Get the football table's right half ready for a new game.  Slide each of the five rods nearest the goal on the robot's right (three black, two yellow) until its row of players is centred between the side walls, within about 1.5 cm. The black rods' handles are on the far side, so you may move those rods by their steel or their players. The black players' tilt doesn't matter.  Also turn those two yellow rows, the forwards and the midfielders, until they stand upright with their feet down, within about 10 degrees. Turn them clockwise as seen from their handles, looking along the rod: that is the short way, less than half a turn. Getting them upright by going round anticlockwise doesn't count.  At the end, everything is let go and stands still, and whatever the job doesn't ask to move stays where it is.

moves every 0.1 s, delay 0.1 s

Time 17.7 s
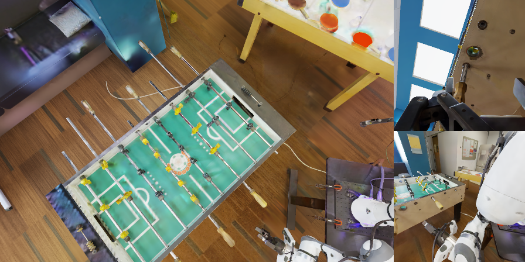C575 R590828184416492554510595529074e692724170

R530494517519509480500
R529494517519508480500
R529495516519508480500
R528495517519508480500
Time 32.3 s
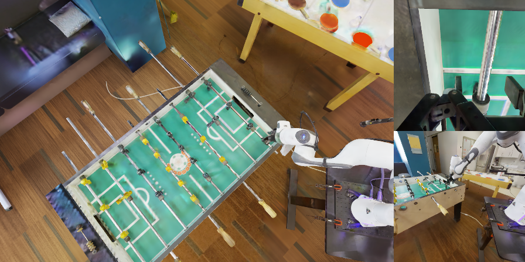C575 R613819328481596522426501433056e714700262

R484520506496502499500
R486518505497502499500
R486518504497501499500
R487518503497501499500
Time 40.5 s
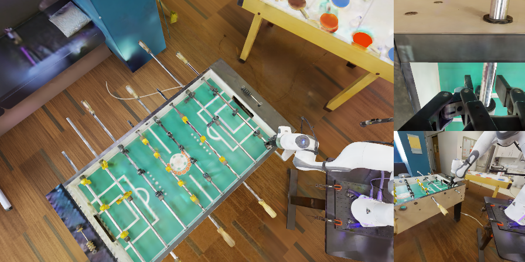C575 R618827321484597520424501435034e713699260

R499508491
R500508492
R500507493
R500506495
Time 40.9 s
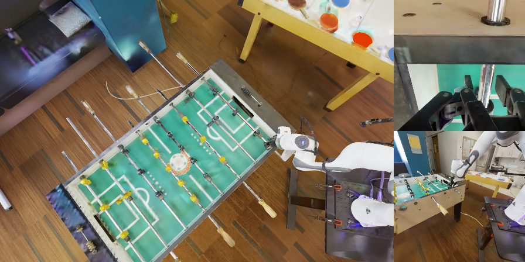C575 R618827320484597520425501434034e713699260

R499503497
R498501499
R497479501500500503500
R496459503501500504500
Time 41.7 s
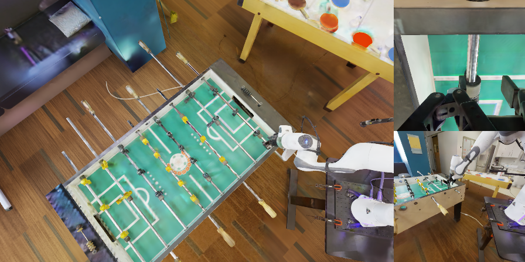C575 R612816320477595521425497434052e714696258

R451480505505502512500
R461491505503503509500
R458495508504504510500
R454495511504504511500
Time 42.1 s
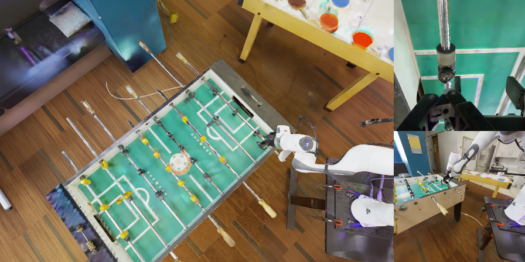C575 R601808320468591525426492433058e712696256

R448493513505504512500
R457495512505503509500
R454498512505503510500
R451500513505503510500
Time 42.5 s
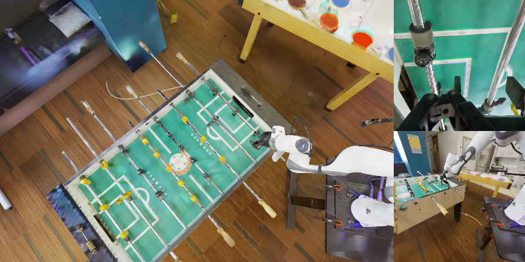C575 R589807321460587528426488434058e707701256

R446501514506503512500
R455502513505503509500
R457512513505503508500
R457520514505503508500
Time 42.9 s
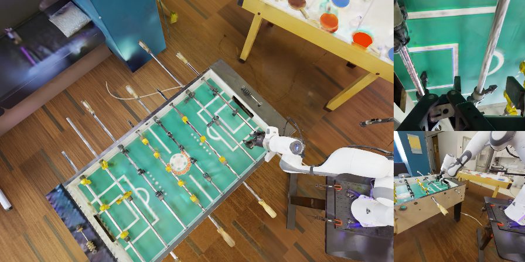C575 R578807322454583532426484434058e701709255

R454526516505503508500
R463521514504502507500
R467524513503502506500
R473523513503502505500
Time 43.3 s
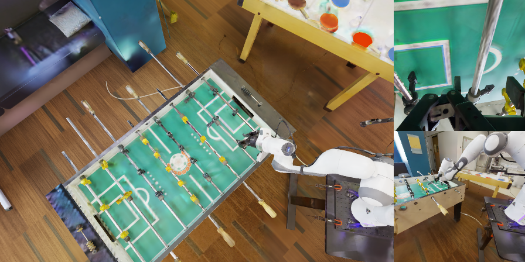C575 R569814324451580534427483434058e696720256

R476523513503502504500
R478521512502502504500
R481516509502502504500
R483513508502502503500
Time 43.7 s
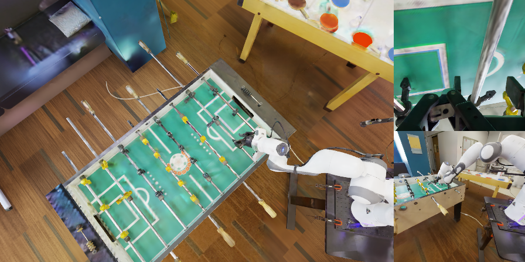C575 R565821326449579535427482434058e693730256

R485510507502502503500
R486508507502502502500
R488508506
R489508506
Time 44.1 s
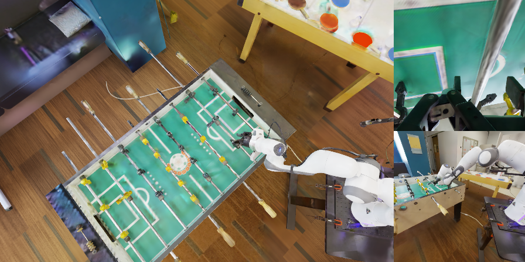C575 R563824327448578535427481434058e692736257

R490509506
R491508505
R493506505
R494503504
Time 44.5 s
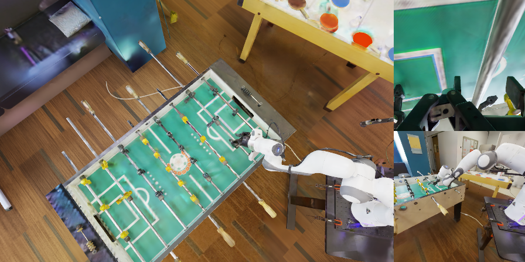C575 R561827328448577536427481435058e691740257

R495501503
R496500503
R496500502
R497500502
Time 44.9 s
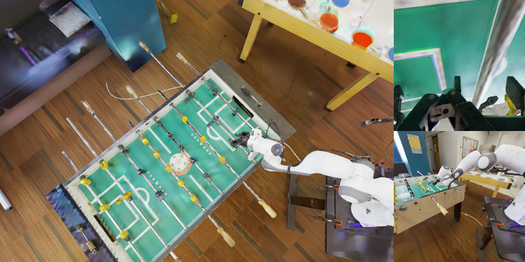C575 R560827328448577536426481435058e691742256

R498501501
hold
R501501502
hold
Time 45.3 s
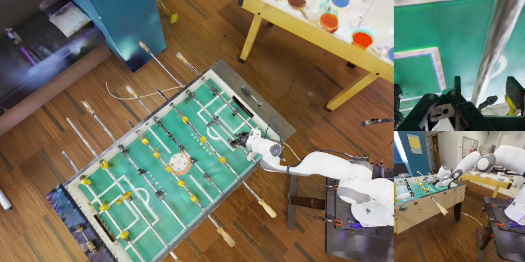C575 R559828328448577537426482435058e690744256

hold
hold
hold
hold
R502500497499499501460
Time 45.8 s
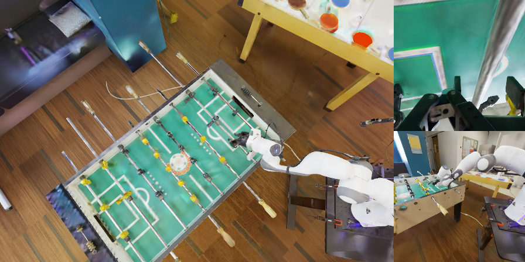C575 R560828329448577538426482435058e690744256

R504499495499499501460
R504499495499499501460
R504499495499499501460
R504499496499499501467
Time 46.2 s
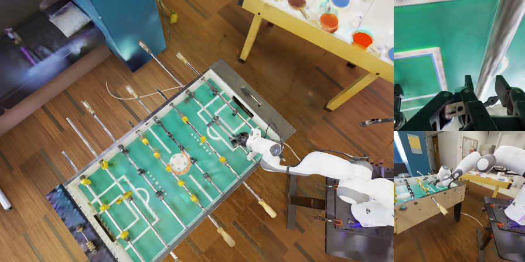C575 R560828329448577537426482435028e690744256

R503498496499499501477
R504499496499499501484
R504499496499499501484
R504499496499499500484
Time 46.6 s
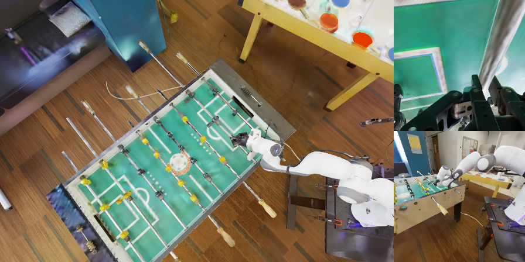C575 R560828329447576537426481435016e690744256

R503499496
R502499497
R501499498
hold
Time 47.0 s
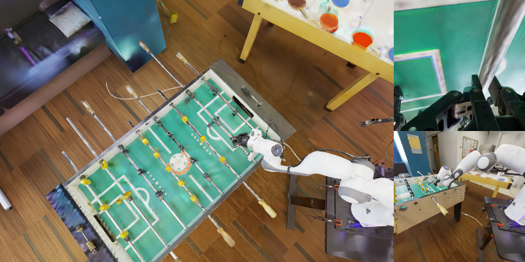C575 R560828328447577536427481435016e691742256

R510499489499499498490
R520499479498499497490
R521499477498499497490
R527499470497499495490
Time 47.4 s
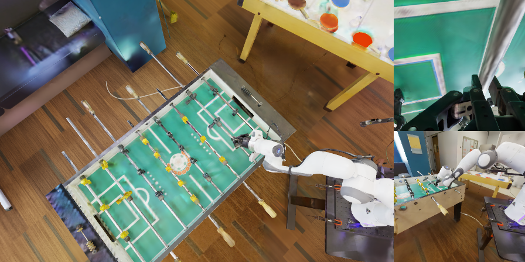C575 R563828325447578535427480434016e691737256

R531499466497500495490
R534499463497500494490
R537499460497500494490
R538499459497500494490
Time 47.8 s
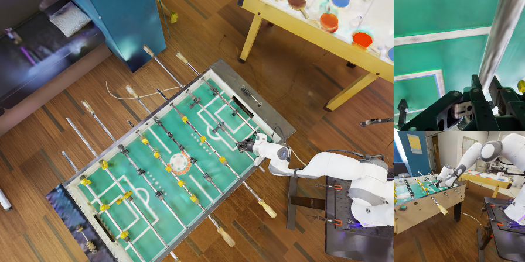C575 R569828318449580531428480434016e692727255

R536499461498500494490
R528499470499500495490
R523499475499500496490
R519499480499501497490
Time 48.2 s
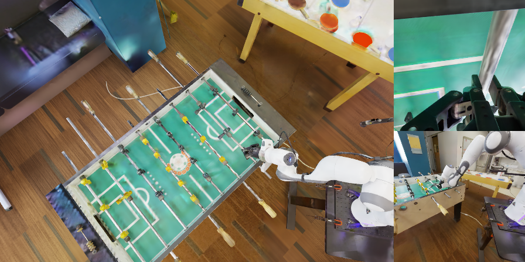C575 R579828307453584527427481434016e695715251

R516498483500501497490
R513498486
R510498490501501498490
R507498493
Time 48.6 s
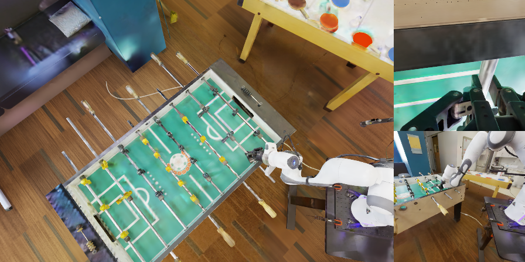C575 R584828301455586525427482434016e696710249

R505498495501501499490
R504498496
R504498497501501499490
R503498498
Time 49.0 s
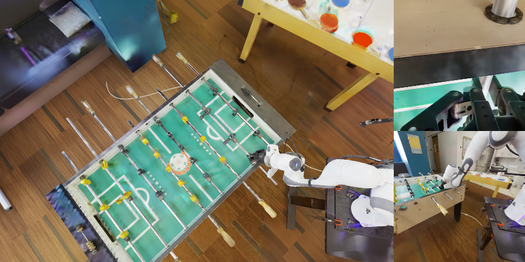C575 R587828298456586524427482434016e697707247

R501498500
R498498503
R497498505
R496498506
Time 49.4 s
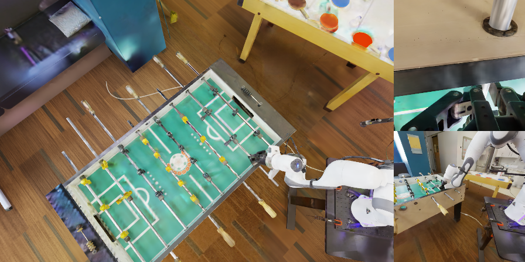C575 R589828296457587524427482434016e698705247

R495498506
R495498506
R495498506
R495498506
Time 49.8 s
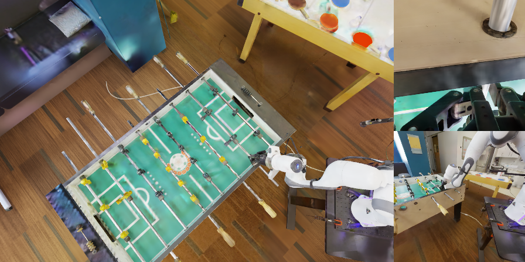C575 R589828296457587525427482434016e697705246

R495498506
R495498506
R495498506
R495498506
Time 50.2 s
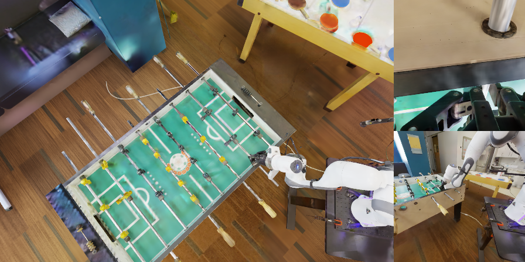C575 R589828296457587525427483434016e697705245

R495498506
R496498505
R497498503
R499498502
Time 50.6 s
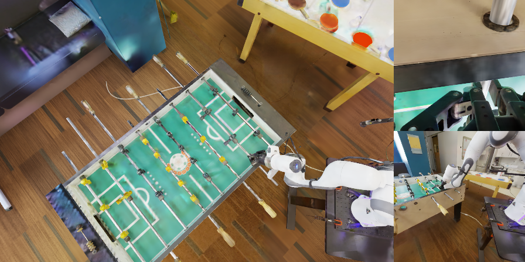C575 R588828297457587526426483434016e697706246

hold
hold
hold
R500498500500500500518
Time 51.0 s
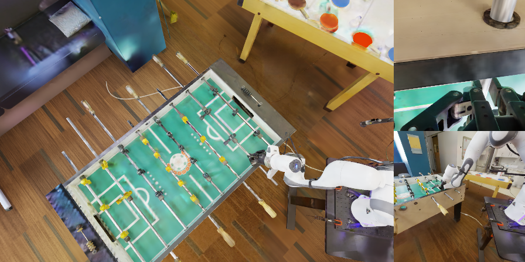C575 R587828297457587526426483434016e696706246

R500498500500500500518
R500498500500500500518
R505505495499500498509
R508515489498499497500
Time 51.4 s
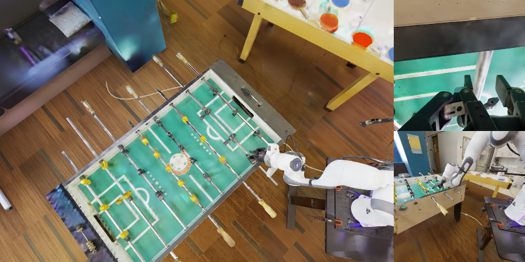C575 R585824300455585528426483435034e697706246

R509517488497499497500
R507514488498499498500
R504510492
R501505497
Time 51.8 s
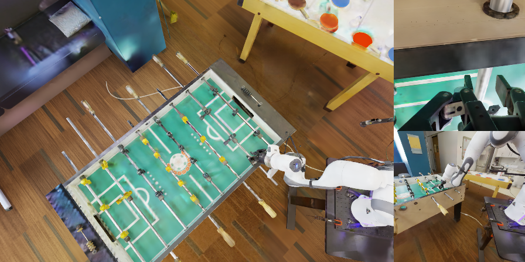C575 R587827298457587526426484435034e697706246

R499501500
R498499501
R499479504499500501500
R499460506498500502500
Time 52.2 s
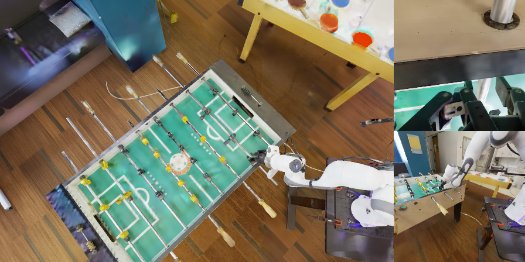C575 R588828297458587526426483435034e697705246

R486447498496499505523
R475442488494499507523
R467457477492499507520
R463475471492499506510
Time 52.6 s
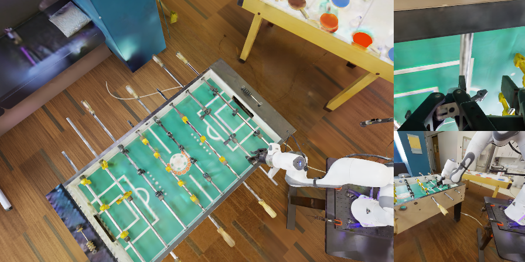C575 R582815296452585522428476435052e701702248

R461490470492499506500
R469498480494500504500
R466502483494500505500
R463503484494500505500
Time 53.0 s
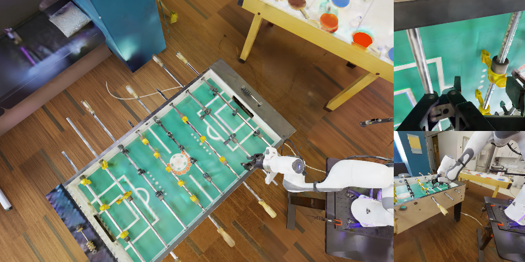C575 R574810287447583516430468436058e702701248

R457501480493500506500
R463501485495500505500
R462501484495500506500
R460502482494500506500
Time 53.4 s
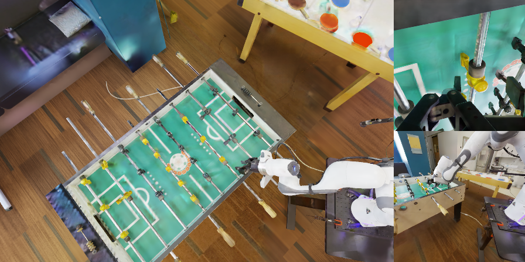C575 R564809279442581510432460439058e698707249

R455501478493500507500
R462501482495500506500
R460504482495500506500
R458506481495500506500
